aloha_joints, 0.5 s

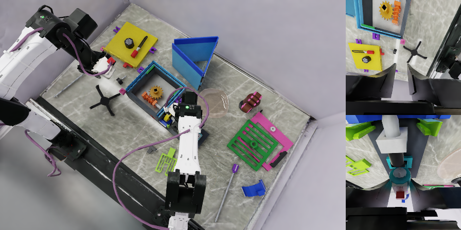R joints 30 123 97 -66 2 -54, 351 -145 57, -1 -4 -100, 99 -11 -1, 52. L joints 0 98 101 -88 25 81, 315 267 223, 7 -43 -90, -99 -14 -1, 34. Camera 201 -149 883, 20 15 -97, 58 -81 0
[0.001, 1.702, 1.756, -1.535, 0.435, 1.408, 0.40, 0.519, 2.150, 1.691, -1.147, 0.036, -0.935, 0.61]

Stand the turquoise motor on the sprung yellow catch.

[0.001, 1.702, 1.756, -1.535, 0.435, 1.408, 0.40, 0.546, 2.170, 1.718, -1.143, 0.010, -0.935, 0.44]
